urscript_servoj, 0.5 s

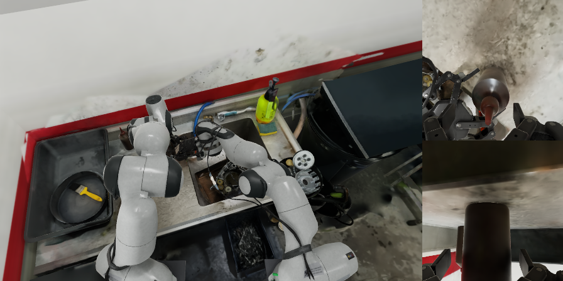R joints 18 74 21 -60 70 134 56, 647 275 64, -4 92 -38, -100 -4 1, 90. L joints -24 29 25 -106 -20 133 -138, 643 267 152, 2 -3 -100, 52 86 -2, 80. Camera -93 42 1256, 56 0 -83, -2 -100 -1
servoj([0.3059, 1.2853, 0.3734, -1.0442, 1.2216, 2.3327, 0.9725]) # right
rq_move(0) # right
servoj([-0.4229, 0.5115, 0.4387, -1.8574, -0.3502, 2.3215, -2.4062]) # left
rq_move(27) # left

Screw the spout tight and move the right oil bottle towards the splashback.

servoj([0.3016, 1.2784, 0.3747, -1.0547, 1.2221, 2.3292, 0.9708]) # right
servoj([-0.4385, 0.5182, 0.4628, -1.8391, -0.3151, 2.2957, -2.4378]) # left
rq_move(26) # left
